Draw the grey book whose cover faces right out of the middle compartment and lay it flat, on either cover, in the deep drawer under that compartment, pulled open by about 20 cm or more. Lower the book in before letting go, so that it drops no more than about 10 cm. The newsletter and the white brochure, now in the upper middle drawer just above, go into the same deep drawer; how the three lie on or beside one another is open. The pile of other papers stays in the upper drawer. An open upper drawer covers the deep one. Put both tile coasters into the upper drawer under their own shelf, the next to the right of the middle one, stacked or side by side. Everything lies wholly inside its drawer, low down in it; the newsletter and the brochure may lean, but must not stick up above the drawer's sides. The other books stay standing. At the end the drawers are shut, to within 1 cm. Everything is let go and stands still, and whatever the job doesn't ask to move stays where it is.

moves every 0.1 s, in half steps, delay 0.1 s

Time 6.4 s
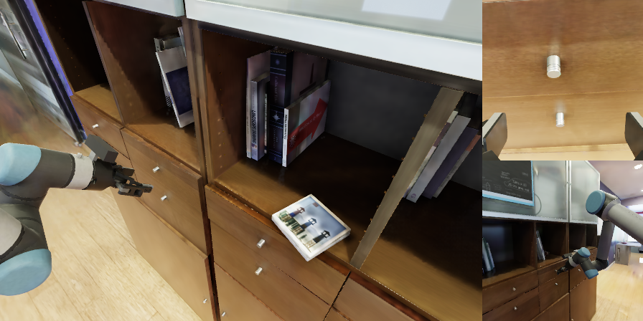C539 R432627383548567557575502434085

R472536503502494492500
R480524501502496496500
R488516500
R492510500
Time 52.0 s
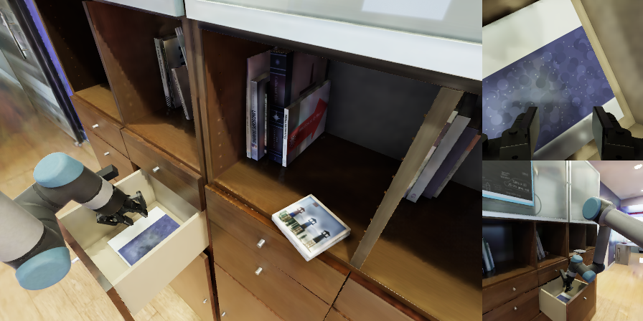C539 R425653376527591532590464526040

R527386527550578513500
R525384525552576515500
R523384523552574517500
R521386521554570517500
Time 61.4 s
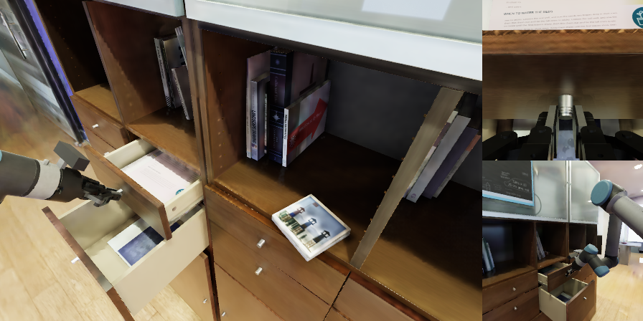C539 R418624368540577549577500436011

R475496467496500502490
R475496467496500504490
R473496465
R473496463496500504490
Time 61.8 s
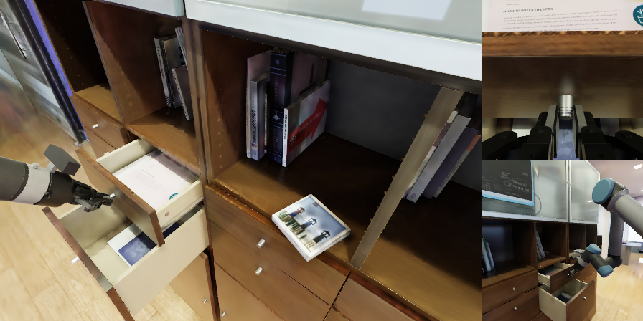C539 R415624363539579548577500436011

R471496463
R471496463496500502490
R471496463496500502490
R475496467496500502490
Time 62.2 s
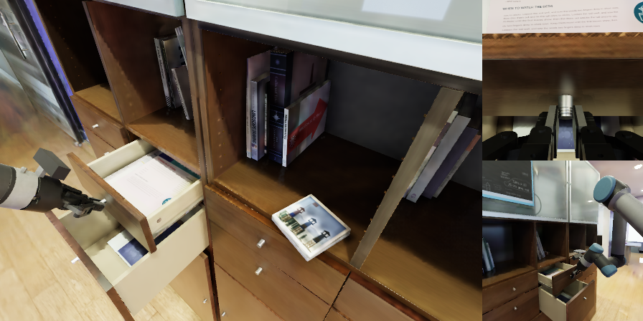C539 R411624359538580546577501436011

R475496467496500502490
R475496467496500502490
R475496465496502502490
R473496465496502504490
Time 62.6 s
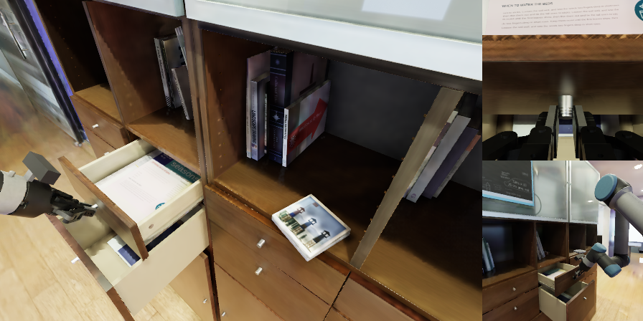C539 R408624355536582544577500436011

R473496463
R473496463496500504490
R473496463
R479498471
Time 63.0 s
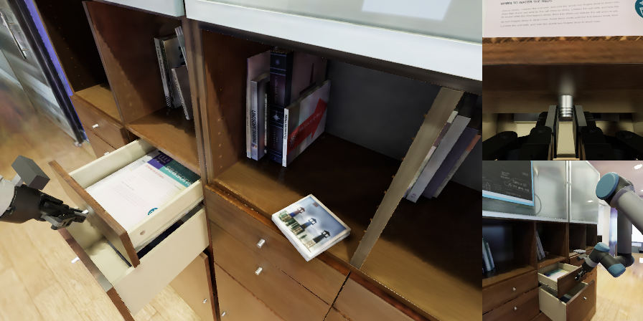C539 R404624350535584543577501436011

R479498471496500502490
R479498471
R475498467496500502490
R473498465496500502490
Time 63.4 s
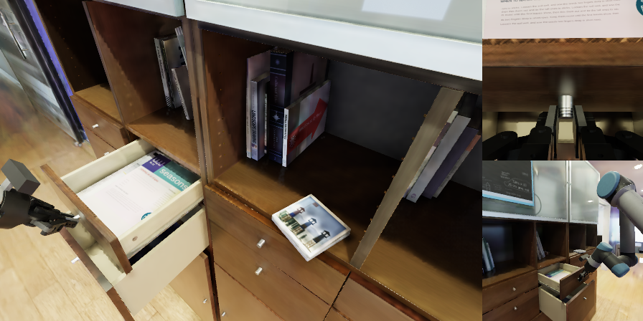C539 R401624346534585542577501436011

R473498463494500502490
R471498463494500504490
R471498463494500504490
R475498467
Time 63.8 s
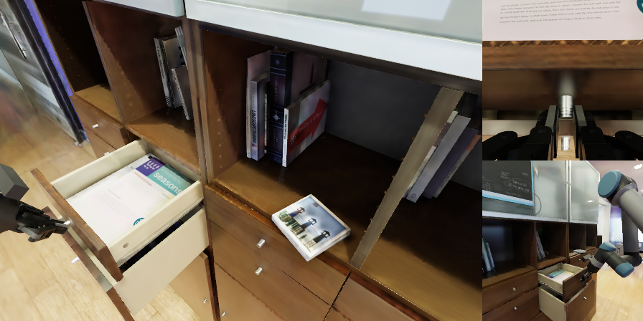C539 R397624342532586539577500436011

R477498469
R479498471
R483498478
R486498482
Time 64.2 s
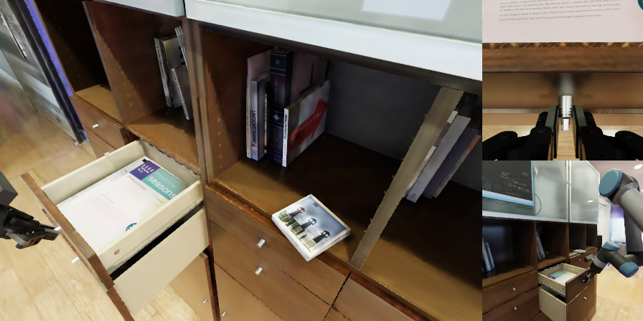C539 R394624338531587538577500436011

R492498488
R496498494
R500500500
hold
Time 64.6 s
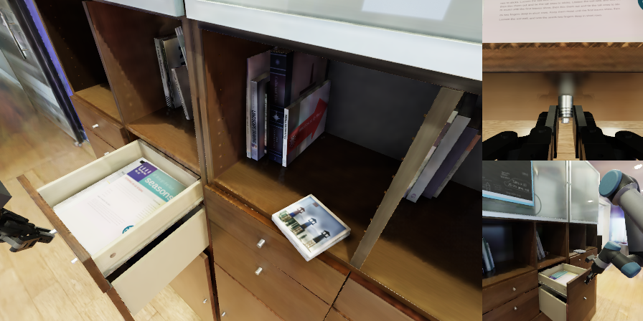C539 R393624337531587538577500436011

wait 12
R500500500500500500519
R500500500500500500519
R498488498500500500540
R496476496500500500540
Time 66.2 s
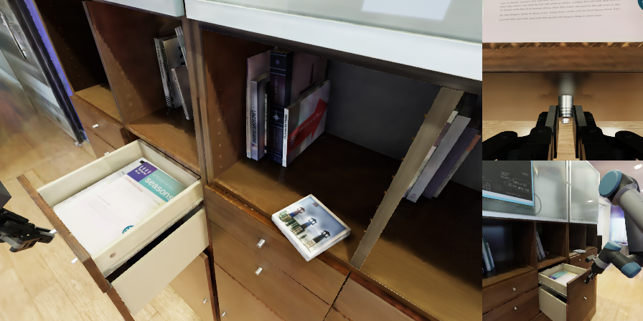C539 R393624337531587538577500436015

R494466494500502500540
R494460492500502500540
R492458490500502500540
R492458488500500500534
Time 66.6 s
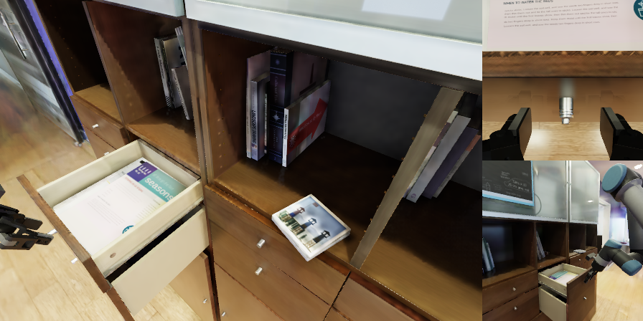C539 R393619337532586539577500436053

R492458488498500500532
R492468490498500502522
R494468492498500502510
R496466496
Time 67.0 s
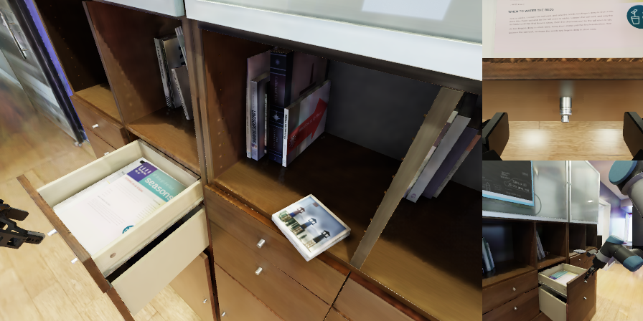C539 R392614336532586539577500436085

R498462496
R500460498
R500458498
R500456498
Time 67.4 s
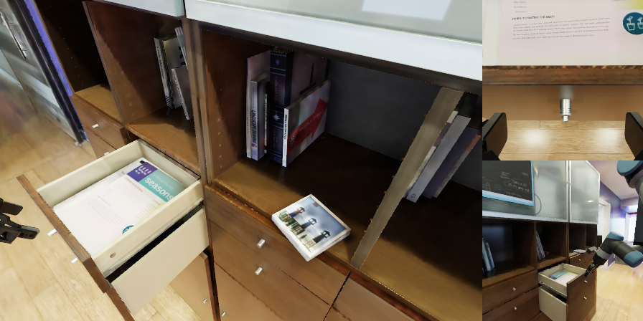C539 R392608336532587539577500436085

R500456498
R500462500
R502474500
R502484500
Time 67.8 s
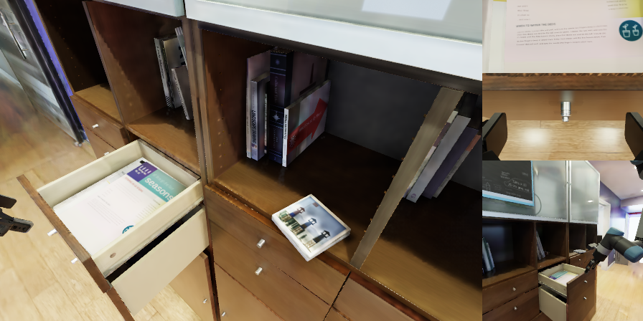C539 R391603335532587539577500436085

R502494500
hold
hold
hold
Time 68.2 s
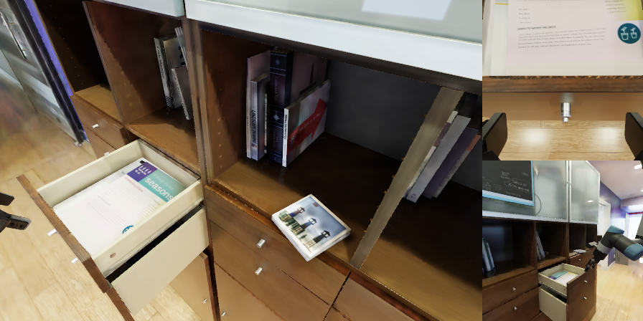C539 R391602335532587539577500436085

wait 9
R504500502
R518502512498500502500
R537506525494500506500
R561508540490500510500
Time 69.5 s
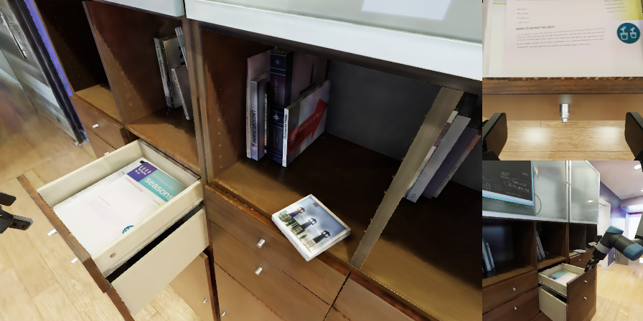C539 R393603336531587538577500436085

R583510556486502514500
R600506569482502518500
R612498579477500519500
R616488585475500521500
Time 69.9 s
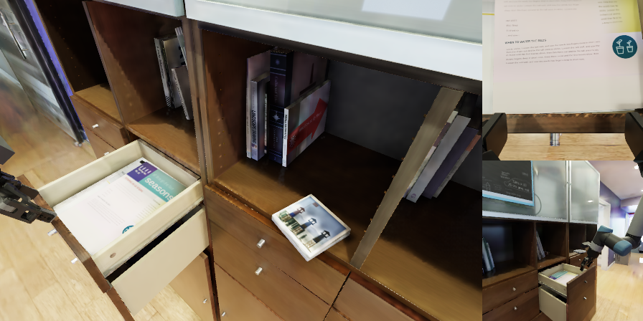C539 R403604343526591532576501436085

R616476589473500521500
R610464587473500521500
R600456583473500521500
R586450574475498519500
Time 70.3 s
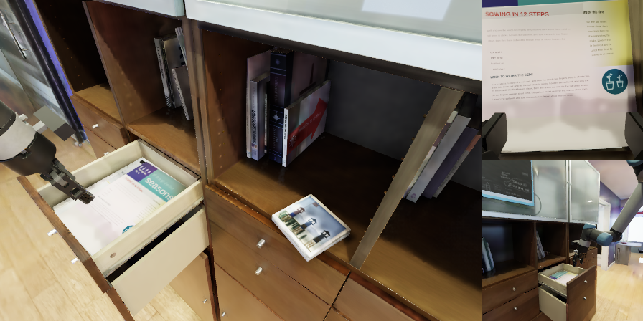C539 R417601353517596522576501435085

R570448564478498517500
R555452551482498514500
R537462537486498512500
R523474525490500508500
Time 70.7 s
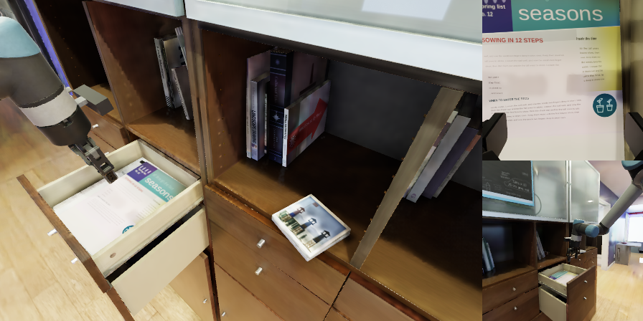C539 R426595361510599513577500436085

R512484514494500504500
R506492508
R502496504
hold
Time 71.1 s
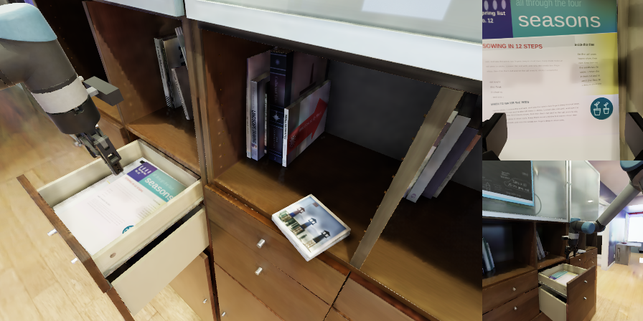C539 R427593362509599511577500436085

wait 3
R518518492494500498500
R563562468480502487500
R616616435463502477500
R659660400447504469500
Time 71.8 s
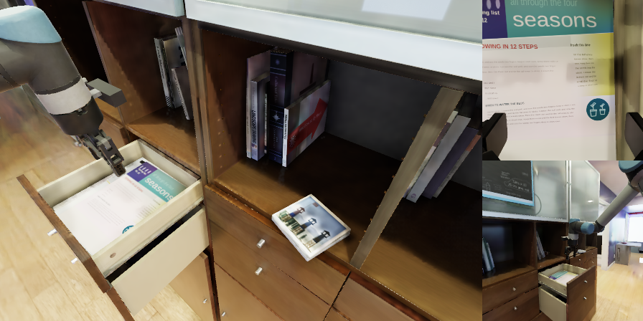C539 R431598361511599506576495436085

R636638411455504473500
R633640403451504473500
R606614417459504477500
R576582438470502483500
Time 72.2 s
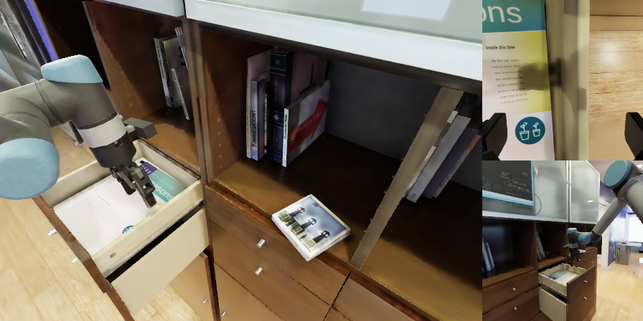C539 R448615350523596485574473438085

R549552457480502489500
R527528475490502494500
R514512484
R508506492
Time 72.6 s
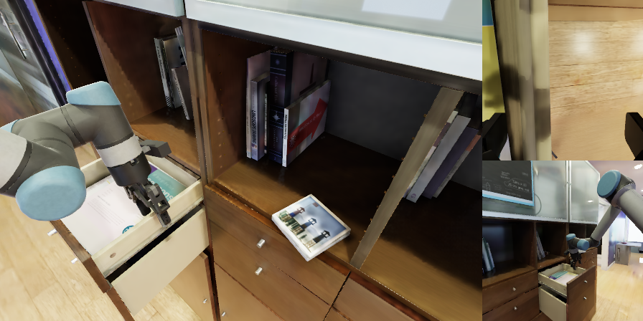C539 R453621345527593477572465440085

R506502494
R504500496
hold
hold
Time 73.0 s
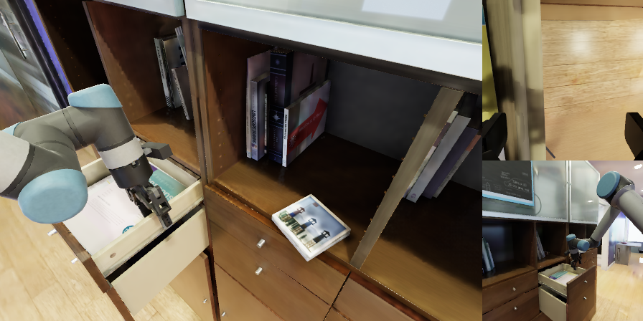C539 R454622344528593477571464440085

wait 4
R502512500
R504522498
R506534496
R510542494
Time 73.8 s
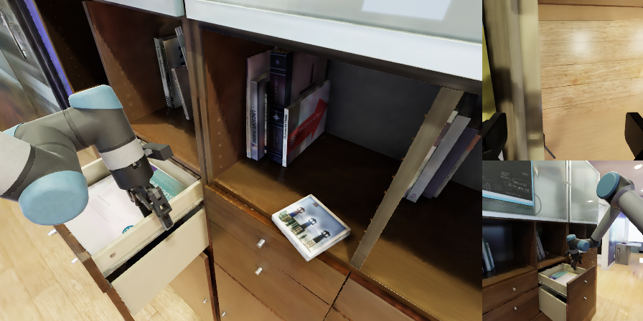C539 R454623344527593477571464440085

R510546492
R510544492
R508540494
R506534496
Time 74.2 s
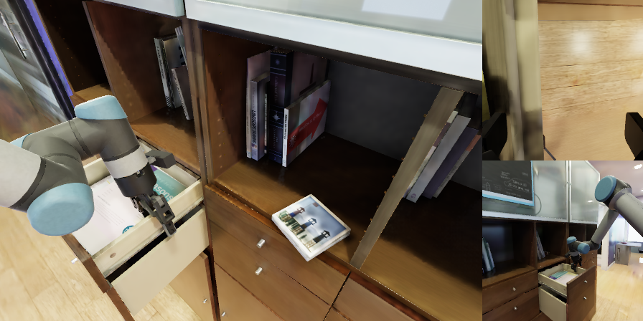C539 R455628343527593477571464440085

R504526498
R502518500
R496516504508498510500
R490516508516498518500
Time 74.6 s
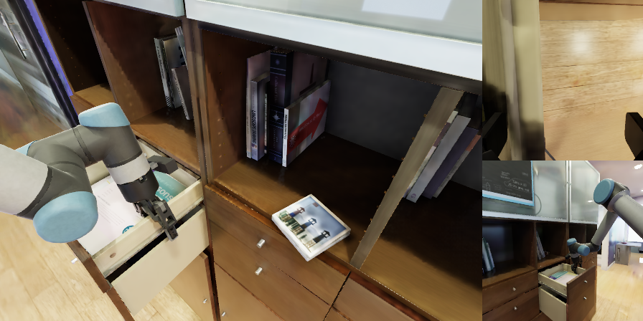C539 R456631343527593477571464440085

R484518512519498523500
R480520513519500525500
R476514515516500518500
R474508515510500512500
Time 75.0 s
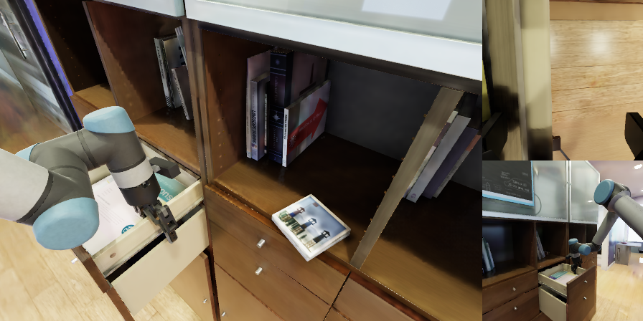C539 R454634344518597484575476438085

R474502517506500506500
R472500517
R470500517
R468500517
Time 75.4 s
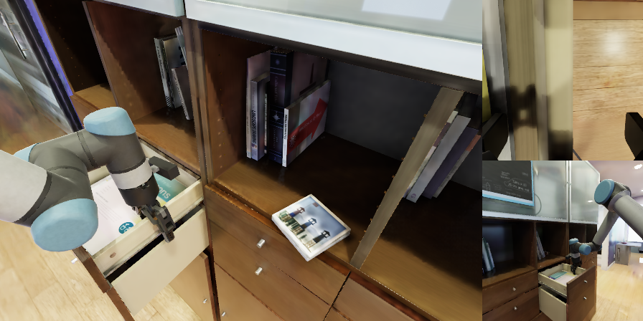C539 R451634346516598487575479437085

R465500519
R465500519
R474488515
R482476510498500500500
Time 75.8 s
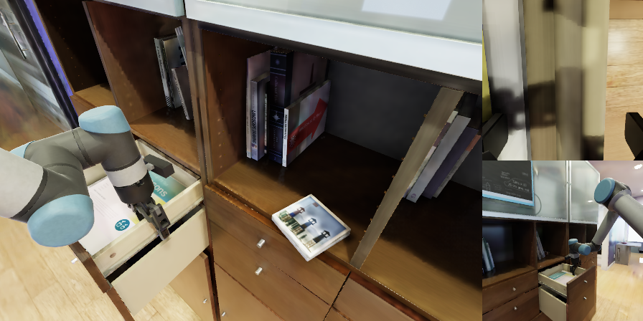C539 R448634348516598487575479437085

R488464506
R492456502498500498500
R496452502
R496450500496498496500
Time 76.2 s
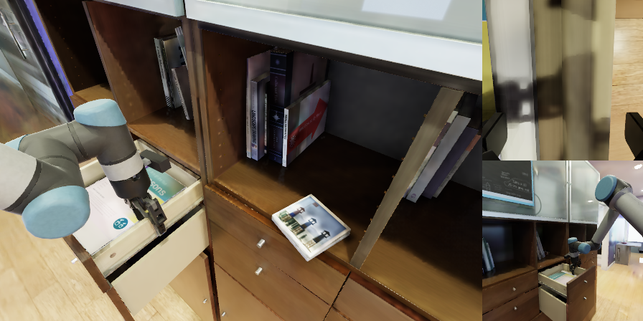C539 R447630349516598486575479437085

R498448500
R496458500
R488464506
R482468514500500502500
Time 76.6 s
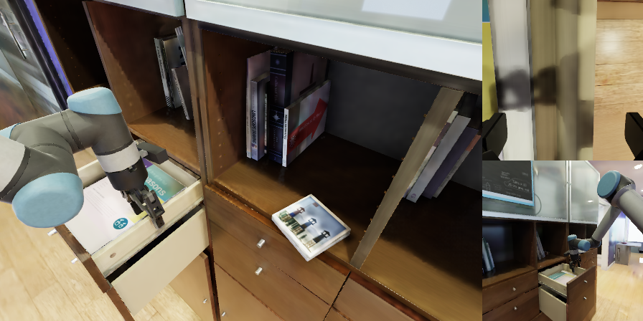C539 R447624349518597485575477438085

R473470519
R469472525502500504500
R467472527
R465480529506498506500
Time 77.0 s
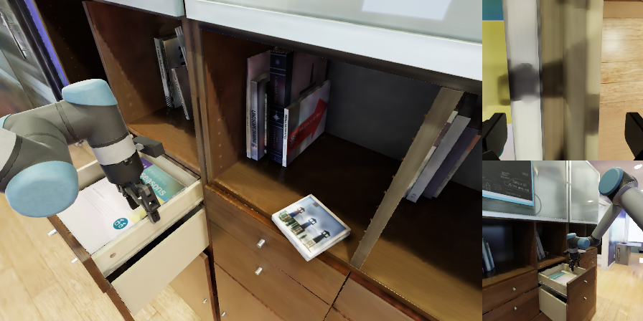C539 R444621350516598485575478437085

R465490531508498506500
R463498533508498508500
R461504533508496510500
R459508533508496512500
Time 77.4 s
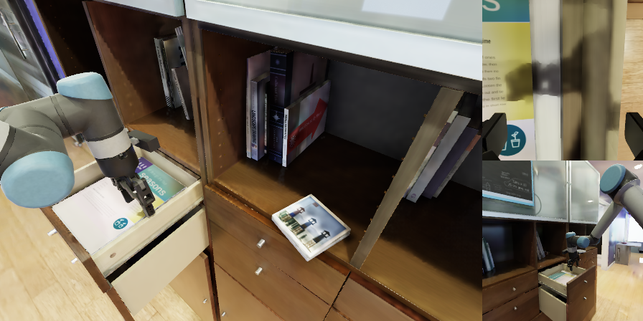C539 R440620354514598488576482437085

R465506527508496510500
R469514525510496512500
R471524521512494512500
R473532519512492516500
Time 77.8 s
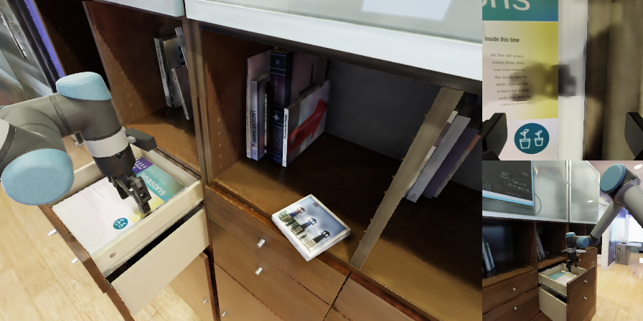C539 R437622357509599492577488438085

R474540515514492518500
R478538511512492516500
R478540509512492516500
R478540509512492516500
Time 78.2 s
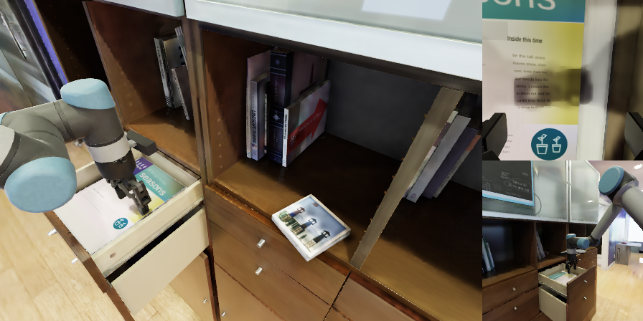C539 R434625359503600498580497440085

R478540509512492516500
R478540507512492516500
R480538507510492516500
R482536506510494514500
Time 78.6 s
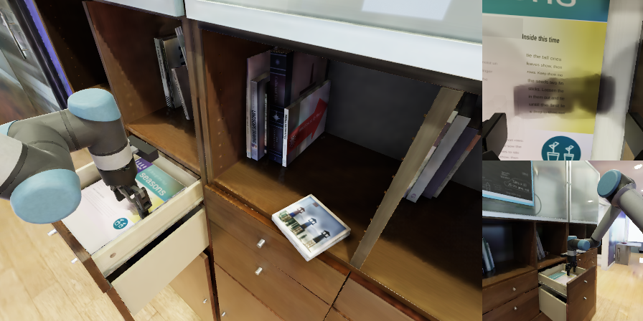C539 R432630361496600503582505443085

R486528504506496512500
R490526504504498508500
R494524502
R496524502
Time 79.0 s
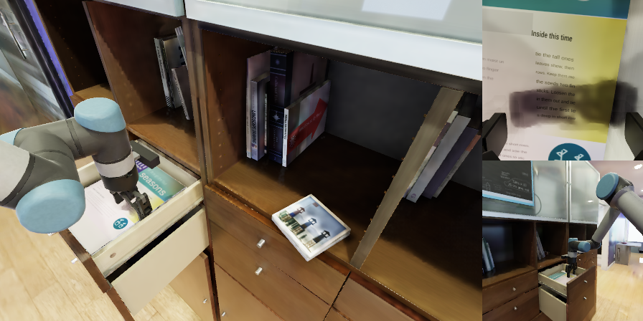C539 R430633361492599506582510444085

R498520500
R500514500
R500510500
R496506502
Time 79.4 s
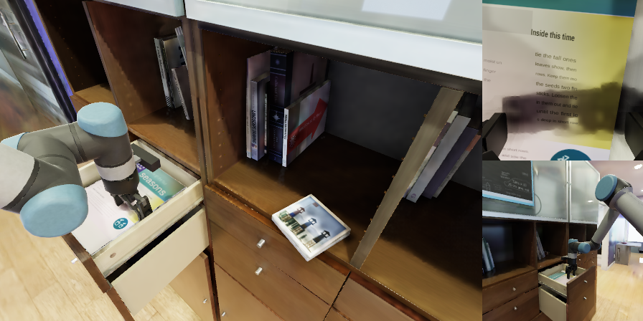C539 R430635361491599506582511444085

R494504504
R490504506
R490504506
R488504508
R486504508
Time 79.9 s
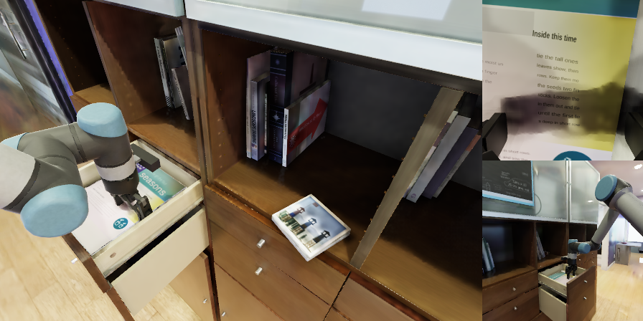C539 R429635362491599506582511444085

R484504508
R484504506
R484504506
R486504506
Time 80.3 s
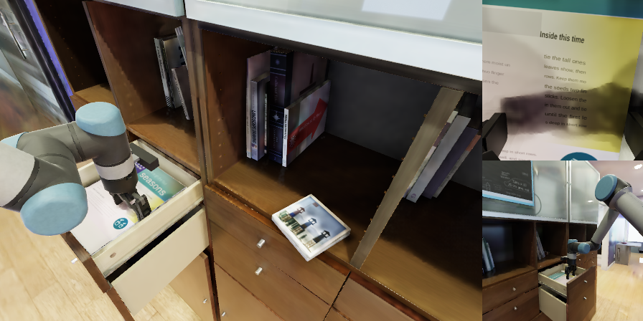C539 R428635363491599506582511444085

R486504506
R486504506
R486504506
R484504504
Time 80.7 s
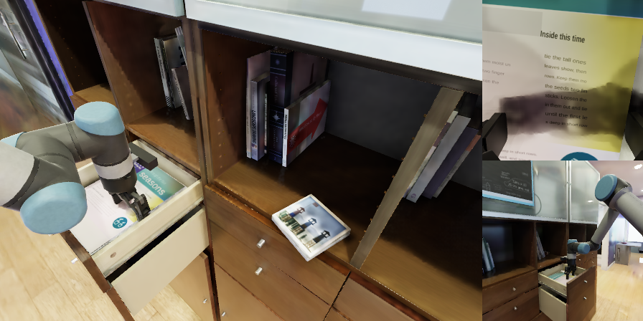C539 R428635363491599506582510444085

R484504504
R484504504
R484502506
R486502506
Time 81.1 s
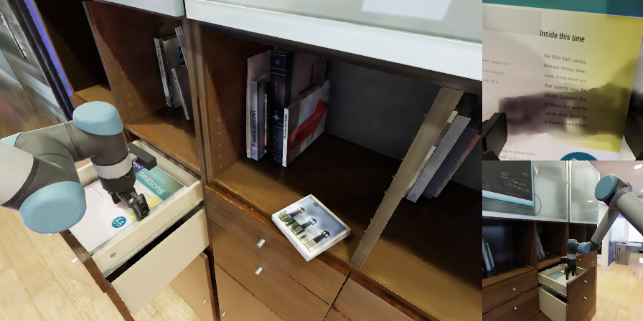C539 R427635364491599506582510444085

R486502506
R488502504
R488502504
R490502504
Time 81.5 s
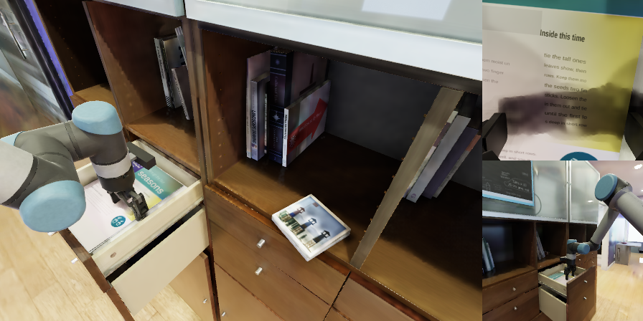C539 R426635364491599506582511444085

R490502502
R490502502
R490502502
R490502502
R490502502
R490502502
R490502502
R490502502
R490502502
R490502502
R490502502
R490494502508496506500
R490486500516496510500
R492480500530498509500
R492478500540500507500
R496474502548508503500
R496472502552512499500
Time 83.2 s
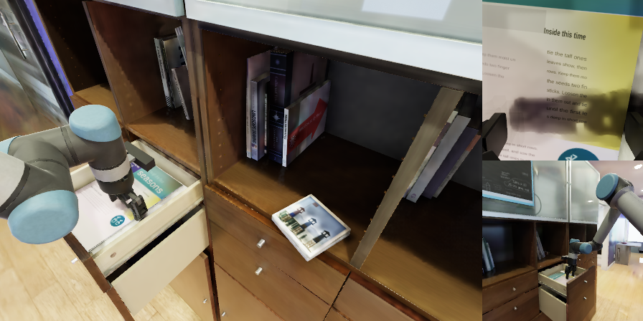C539 R426633364488598518582521446085

R500470506548524497500
R502468508544532495500
R502462510538534503500
R502456508532530511500
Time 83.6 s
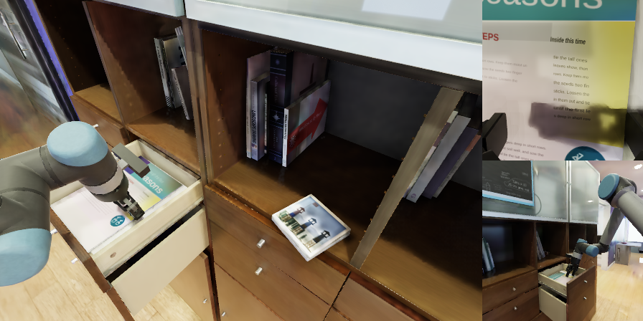C539 R426630365492592538576531443085

R500464506524520513500
R500460504523512521500
R500458502523506525500
R498464500519504523500
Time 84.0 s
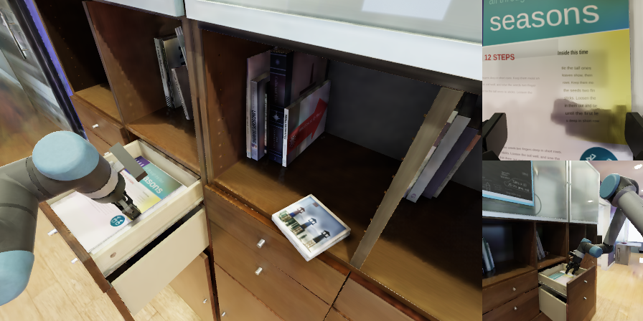C539 R426625366489587549569542441085

R500462498521502525500
R502458498525502527500
R502456500527500531500
R502452500531500535500
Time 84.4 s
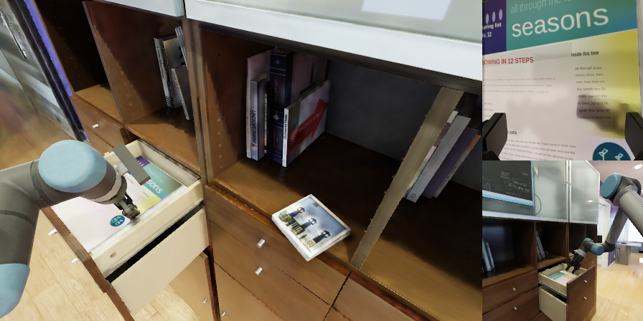C539 R426621366480580557563555445085

R502454500531498535500
R502456500533496537500
R500460502531494539500
R498466504529492541500
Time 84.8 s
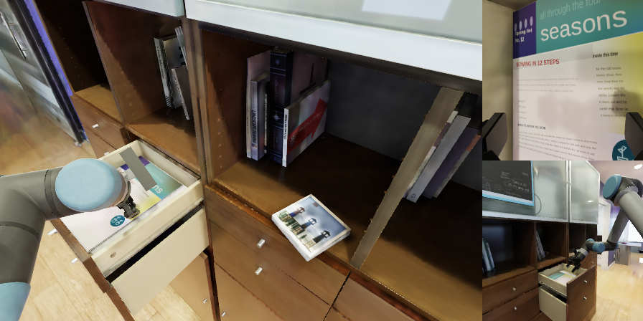C539 R425616366468568566554570454085

R494474506519484541500
R492482508509476540500
R492486506497470532500
R492490506489468526500
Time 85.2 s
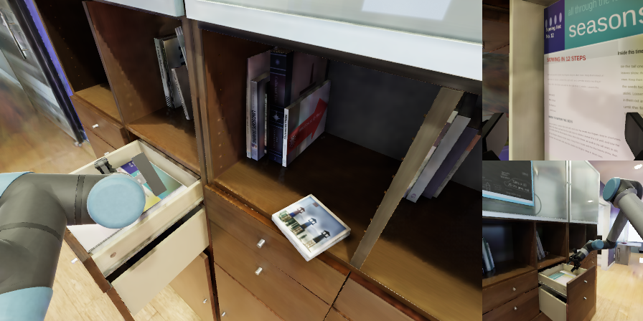C539 R425613366453556568544582463085

R496494500486470516485
R500500496486474510485
R504502494488480506485
R506506492490484506490
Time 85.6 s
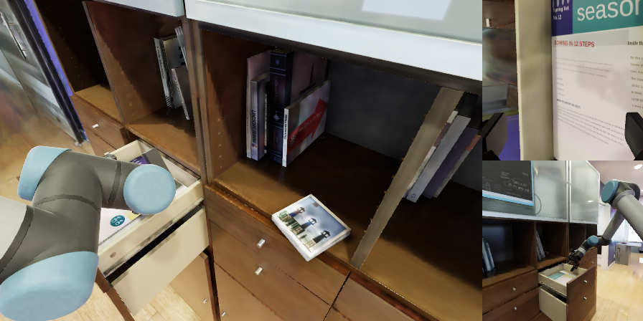C539 R425612366442556559543582464076

R508506492492488504479
R508508492494490504485
R506508494496492504485
R506508494496494502470
